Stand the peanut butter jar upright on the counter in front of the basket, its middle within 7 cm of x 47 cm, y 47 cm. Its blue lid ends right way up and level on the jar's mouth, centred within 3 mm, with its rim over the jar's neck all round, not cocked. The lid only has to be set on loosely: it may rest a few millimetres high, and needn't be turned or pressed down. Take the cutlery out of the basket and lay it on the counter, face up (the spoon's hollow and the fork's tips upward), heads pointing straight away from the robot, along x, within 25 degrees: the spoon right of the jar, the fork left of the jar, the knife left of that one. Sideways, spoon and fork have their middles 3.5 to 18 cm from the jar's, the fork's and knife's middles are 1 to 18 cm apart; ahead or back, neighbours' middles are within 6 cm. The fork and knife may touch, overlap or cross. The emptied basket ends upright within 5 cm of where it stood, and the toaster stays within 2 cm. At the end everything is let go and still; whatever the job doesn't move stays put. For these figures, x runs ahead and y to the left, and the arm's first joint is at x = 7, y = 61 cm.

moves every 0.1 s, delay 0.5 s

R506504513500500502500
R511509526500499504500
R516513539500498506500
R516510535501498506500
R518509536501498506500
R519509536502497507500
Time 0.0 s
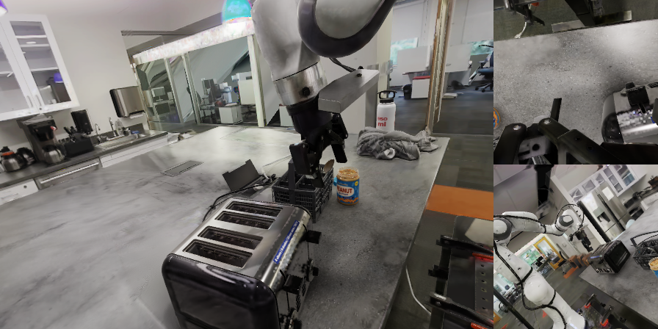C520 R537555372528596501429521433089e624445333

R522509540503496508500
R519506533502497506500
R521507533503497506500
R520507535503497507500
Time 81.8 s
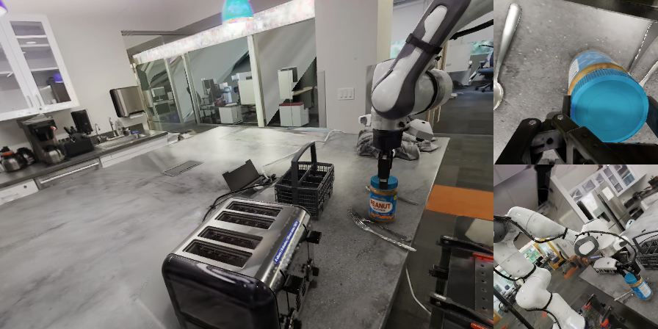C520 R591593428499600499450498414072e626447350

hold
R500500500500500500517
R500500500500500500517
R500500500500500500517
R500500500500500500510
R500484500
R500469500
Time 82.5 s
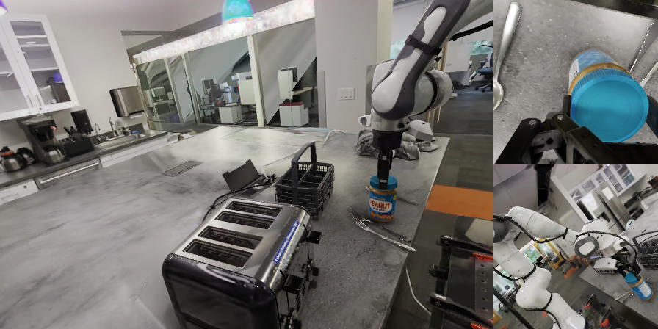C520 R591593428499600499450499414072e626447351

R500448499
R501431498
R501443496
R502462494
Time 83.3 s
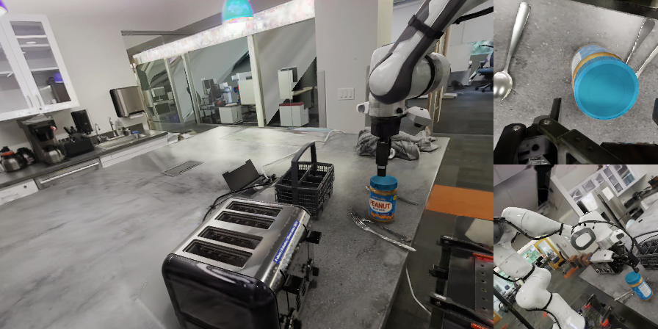C520 R591581430500600498450498414089e628446344

R501500494
R501499495
R500498497
R500497498
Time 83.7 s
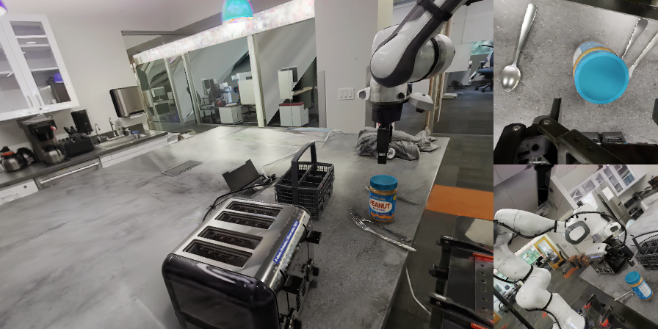C520 R591574430500600499450499414089e630445337

R500498499
R500499499
hold
hold
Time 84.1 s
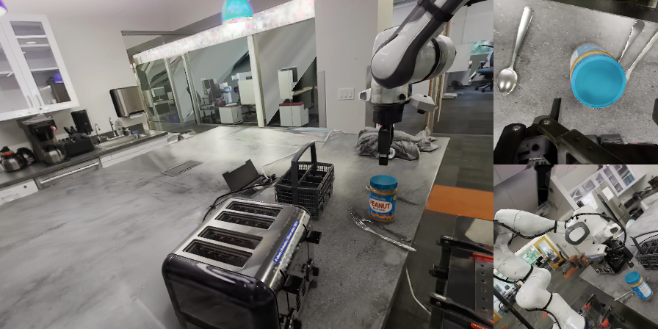C520 R591575429499600498449498414089e630445337

hold
hold
hold
hold
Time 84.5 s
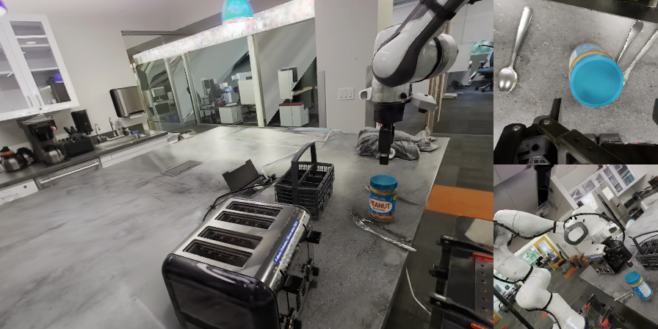C520 R591574428499600499450499414089e631445336

hold
hold
hold
hold
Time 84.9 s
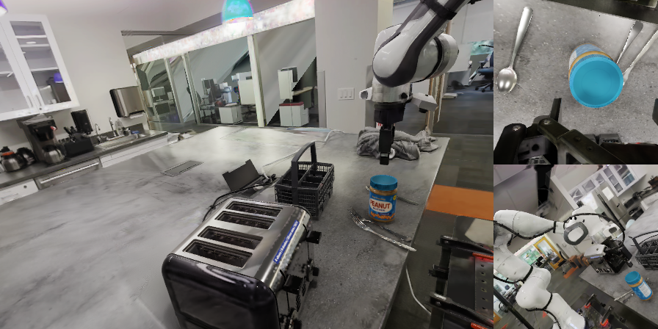C520 R591574428499600499450499414089e631445336

hold
hold
hold
hold
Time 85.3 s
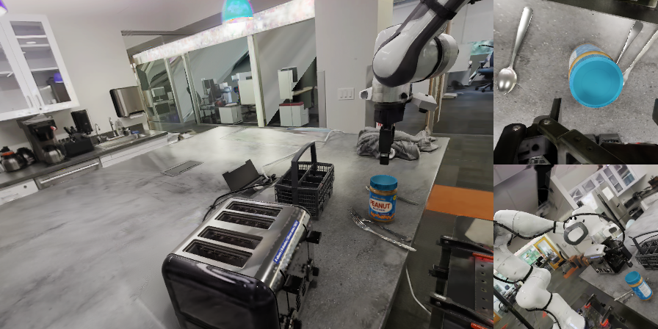C520 R591574428499600499450499414089e631445336

done
